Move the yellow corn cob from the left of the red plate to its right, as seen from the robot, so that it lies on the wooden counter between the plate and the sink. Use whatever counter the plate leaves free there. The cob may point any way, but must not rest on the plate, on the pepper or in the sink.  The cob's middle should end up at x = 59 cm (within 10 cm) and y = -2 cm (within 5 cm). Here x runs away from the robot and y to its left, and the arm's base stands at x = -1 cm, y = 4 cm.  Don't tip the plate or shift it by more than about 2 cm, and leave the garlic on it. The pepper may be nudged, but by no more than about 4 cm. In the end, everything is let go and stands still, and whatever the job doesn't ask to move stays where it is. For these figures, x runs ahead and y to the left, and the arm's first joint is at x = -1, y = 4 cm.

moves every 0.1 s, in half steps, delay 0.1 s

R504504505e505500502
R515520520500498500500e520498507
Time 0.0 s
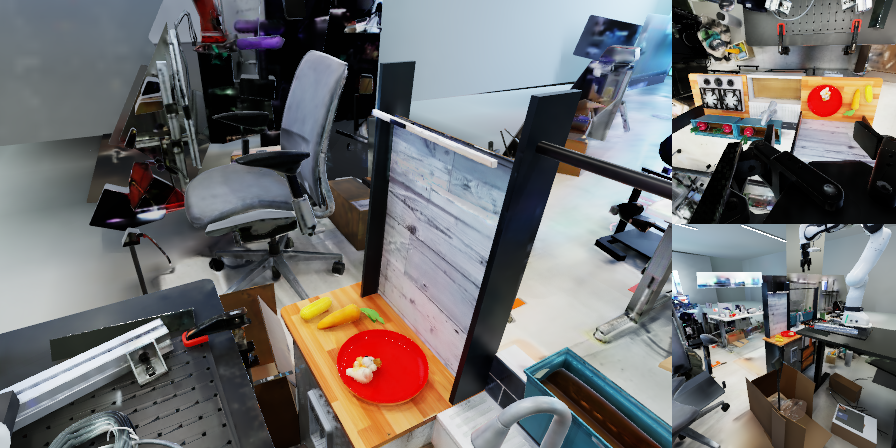C530 R493505356512598482454522586087e385441304

R532542541503496501500e542496518
R550572570504494500500e570496530
R567604596505492502500e598498545
R574636619506492504500e622504561
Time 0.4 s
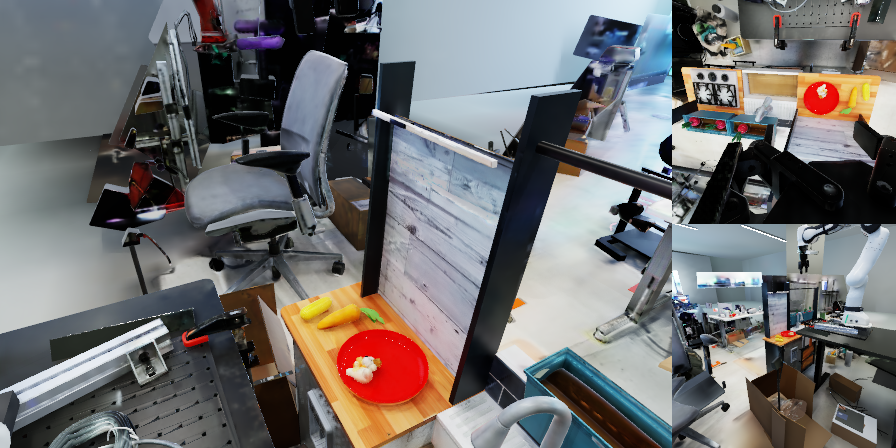C530 R498513364513598484450520584087e392441308

R577664637507492506500e641516577
R571690650507490506500e653530591
R562714660507490508500e659548606
R546736663507490508500e657566618
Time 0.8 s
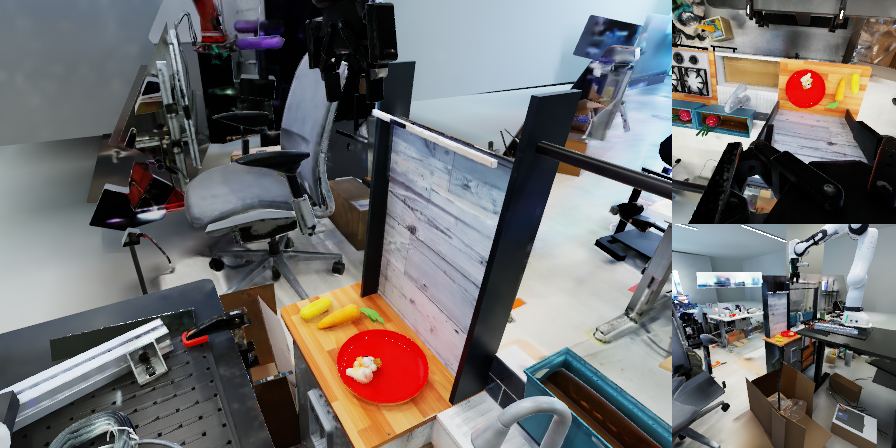C530 R505540385510599490444514582087e410444318

R534670616504494505500e614556590
R521680612503496503500e605570594
R507696614505496502500e599584600
R484732621508494503500e598606614
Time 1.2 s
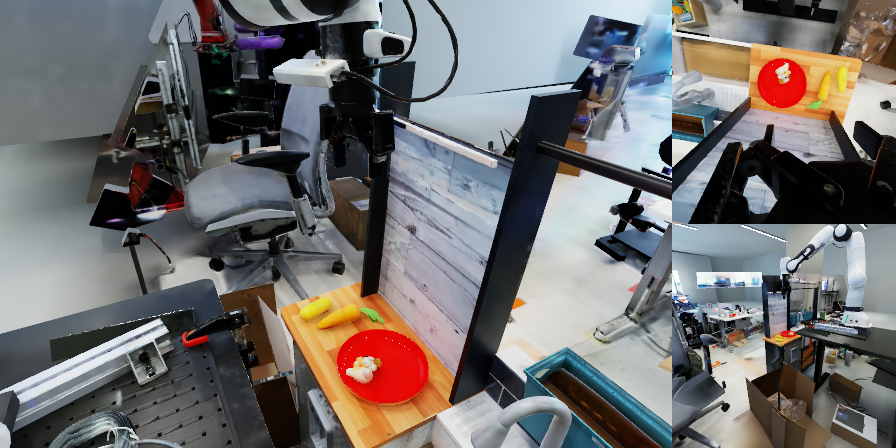C530 R506571404506600494440509579087e427453332

R486680590503496503500e574586589
R474694580503496503500e569600591
R464698572503496503500e560610590
R448714568505496502500e553622593
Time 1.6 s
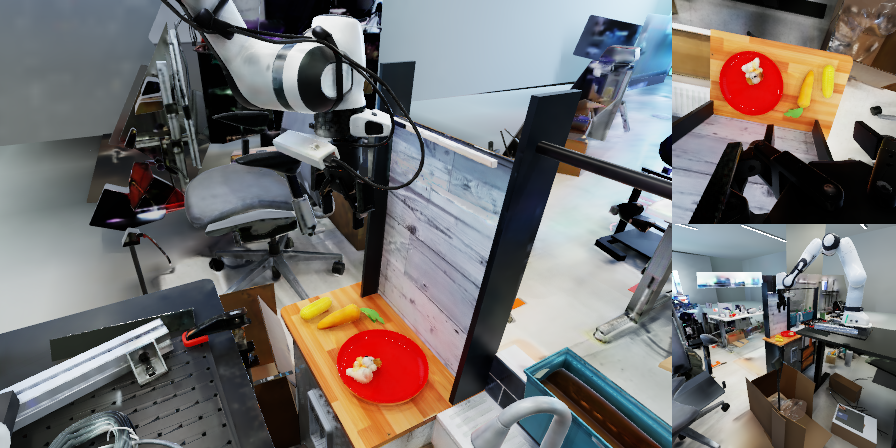C530 R499602417503600497437504577087e438467346

R433722559503496503500e544630592
R432708547503496501500e532628584
R442674532503496501500e521614569
R460632523e512590551
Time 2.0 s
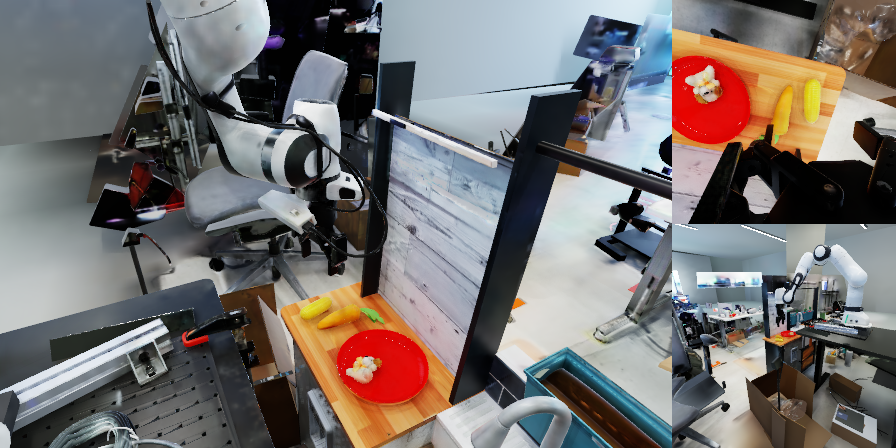C530 R485634423499600499434500575087e443482357

R481584516e507562534
R501540513e503534518
R512512508
R516500507
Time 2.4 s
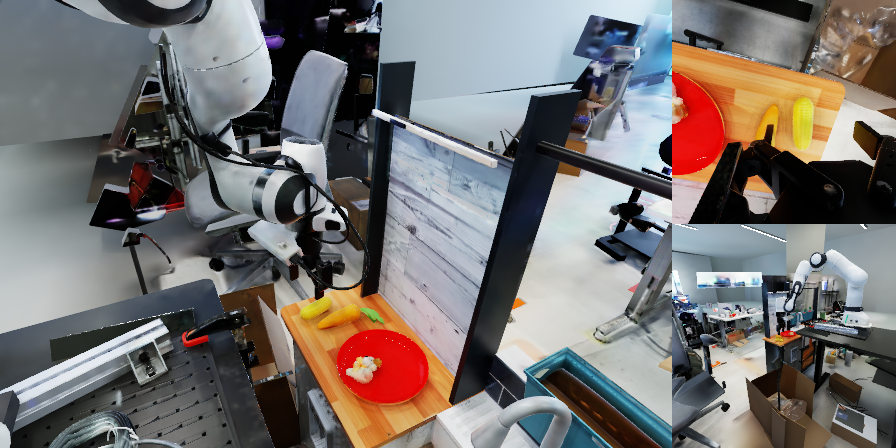C530 R481645425498600500433499574087e444491362

R514496503
R512498502
R509500501
R506500500
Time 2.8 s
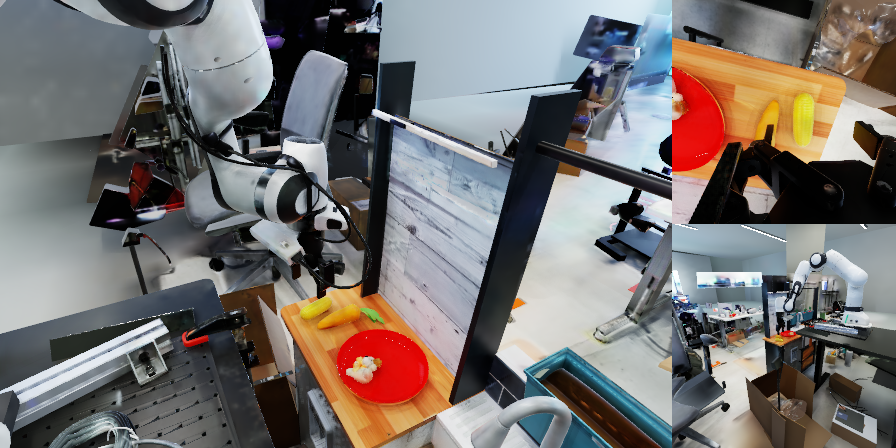C530 R483644425499600500434499575087e444491362

hold
hold
hold
hold
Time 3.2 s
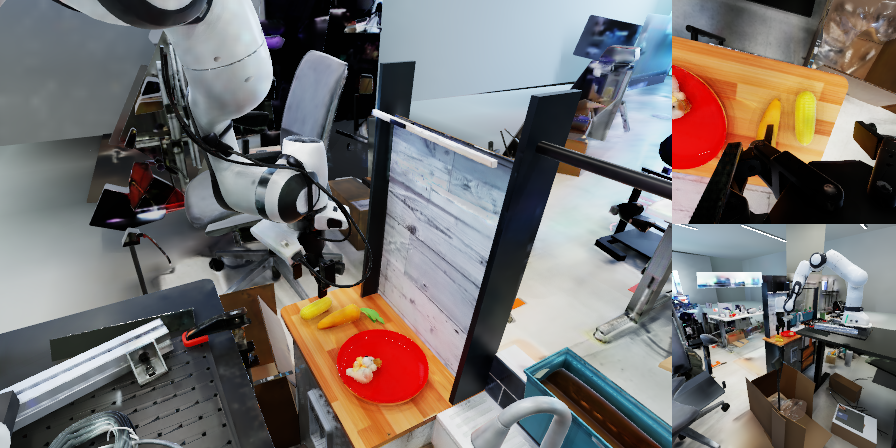C530 R483644425500600500434500575087e444491362

hold
hold
R514508518500498500482
R526514537500498500482
R526536539500496500466
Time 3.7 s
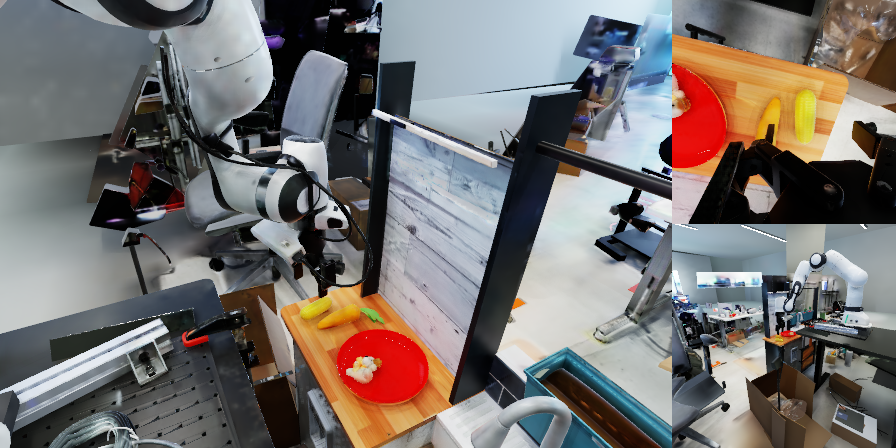C530 R485644427501600501434500575074e444493363

R521552530499496503476
R511556517497496503481
R506554509495496504487
R504546505497494503500
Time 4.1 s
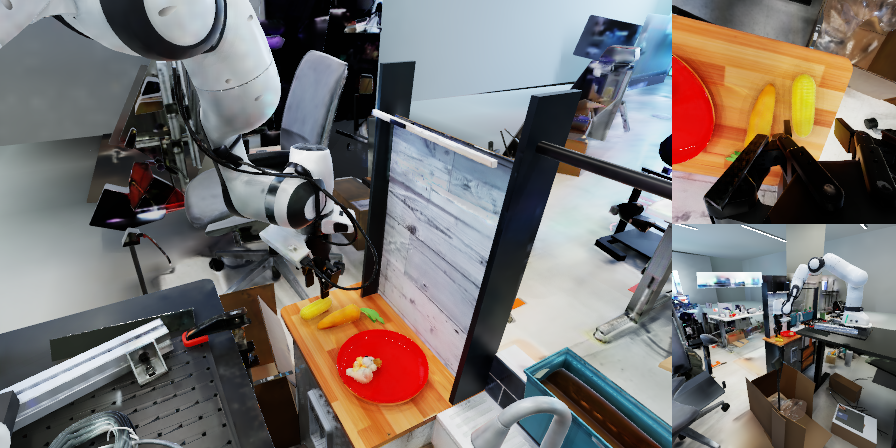C530 R487651431501600501434500575050e446500365

R503536503497494503500
R503526501497496503500
R502520499
R500518500
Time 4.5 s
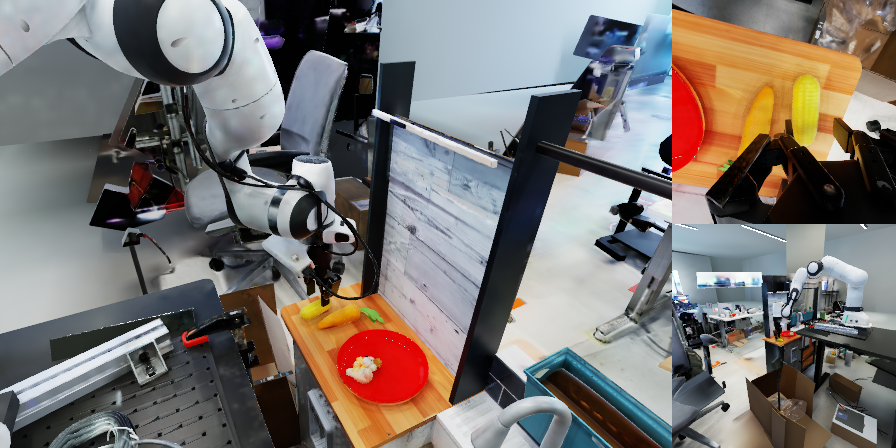C530 R487656431501600501434500575050e446505366

R499518498
R499516498
R499516498
R499510498496496501492
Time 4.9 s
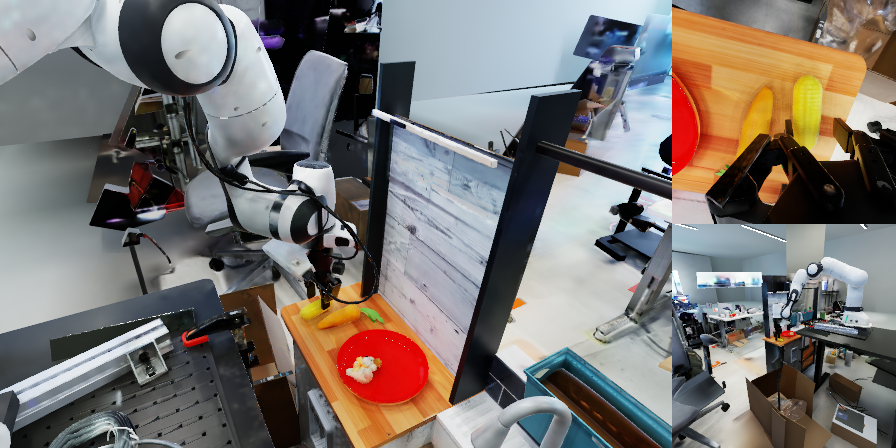C530 R487659431501600501434500575050e447507366

R499506498496496501492
R499502498498496501494
hold
hold
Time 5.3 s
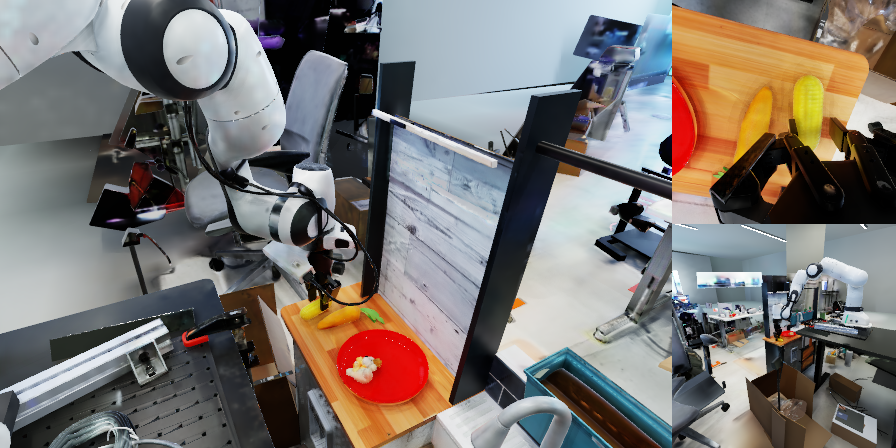C530 R487660431501600501433500575042e447508366

hold
hold
hold
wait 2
R499500498499500503460
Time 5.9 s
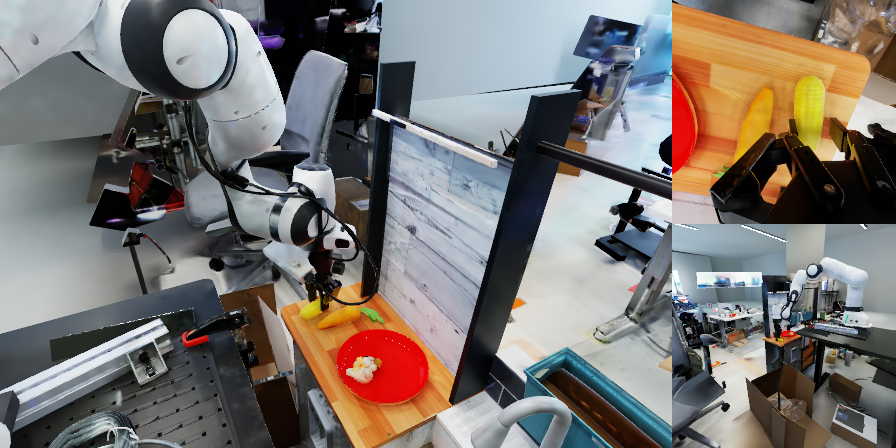C530 R487660431501600500432500574042e447508366

R500502500499500503460
R500502500499500503461
R498502501501500502472
R498502501501502502479
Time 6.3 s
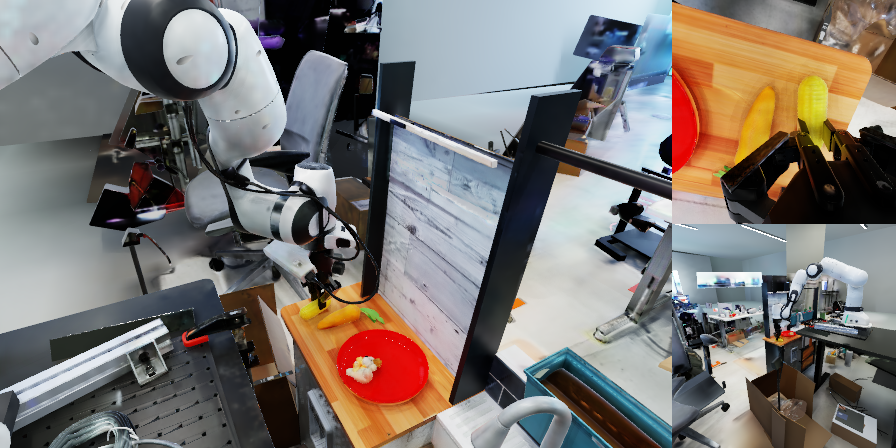C530 R487659431501600499432501573021e447508366

R498502501501502502479
R498502501501502502479
hold
hold
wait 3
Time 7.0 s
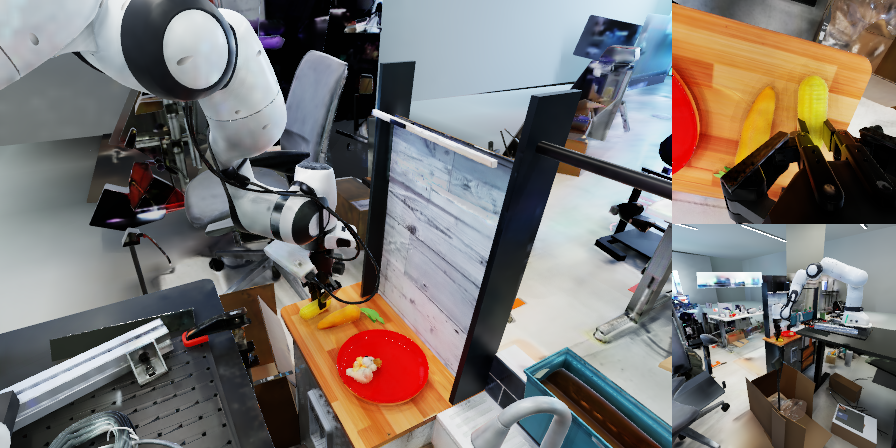C530 R487659431500600499432501574021e447508366

hold
hold
hold
hold
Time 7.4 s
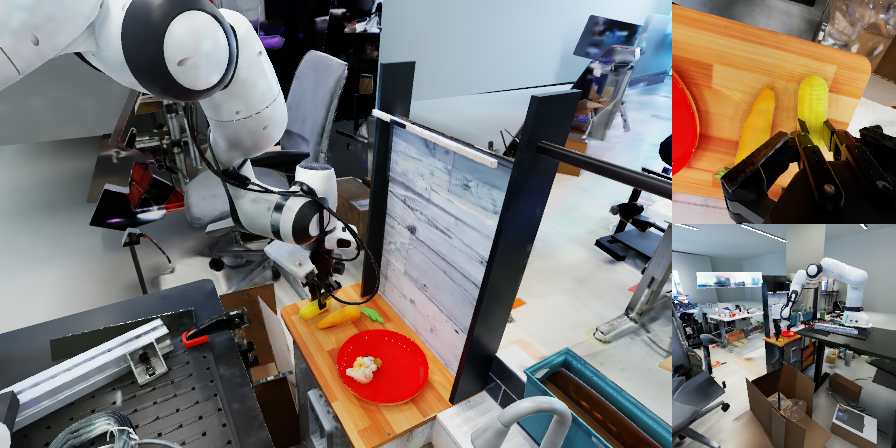C530 R487659431500600499433500574021e447508366

R498482501
R498462501
R505434485
R512406465500502500490
R520400436500506500490
R521404412498508501490
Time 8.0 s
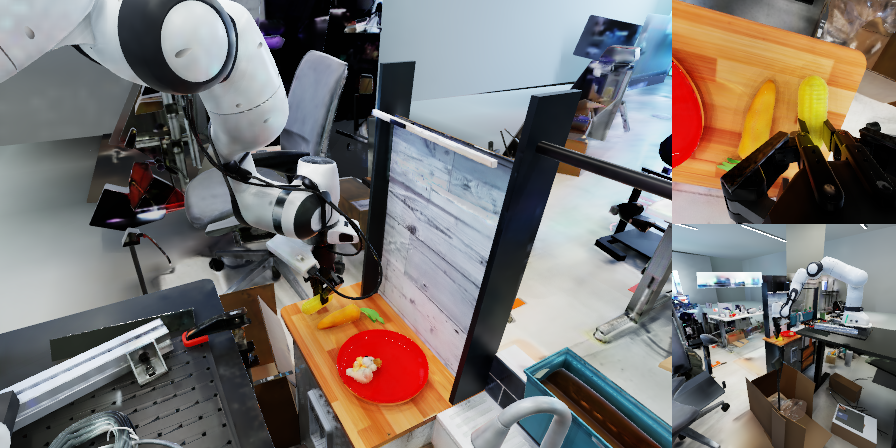C530 R490653430500600501433500575021e448504364

R519416397498508501490
R517430392498510501490
R515440393500510500490
R517446396502510499490
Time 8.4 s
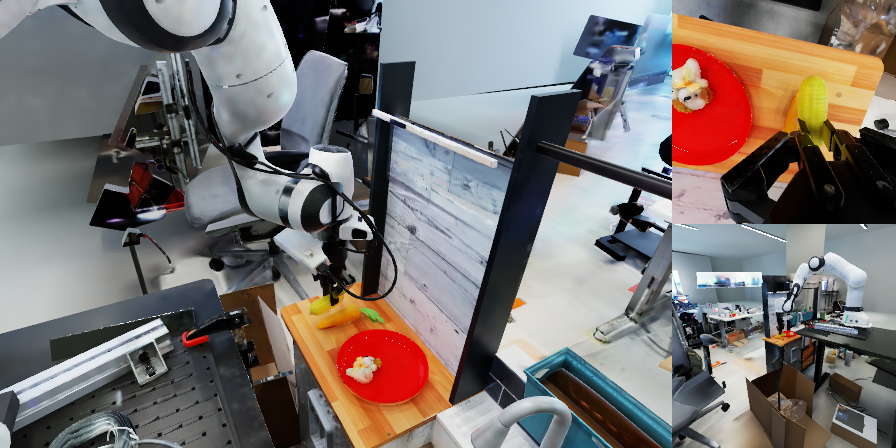C530 R496646417499600499437500578021e450494357

R519452397503510497490
R522456399503510497490
R524458398503510497490
R515462425502506495490
